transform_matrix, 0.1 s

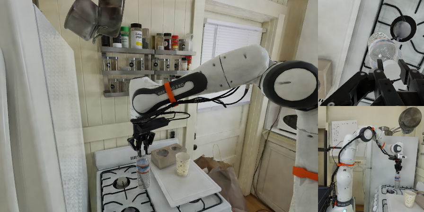R 564 187 281, -1 -3 -100, 5 100 -3, 28. Camera 28 553 659, 74 -64 -23, -65 -76 1
matrix: -0.999 0.047 -0.010 0.564 0.047 0.998 -0.030 0.187 0.009 -0.030 -1.000 0.281; gripper: 0.028

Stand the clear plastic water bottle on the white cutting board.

matrix: -1.000 0.021 -0.001 0.558 0.021 1.000 0.005 0.150 0.001 0.005 -1.000 0.287; gripper: 0.000
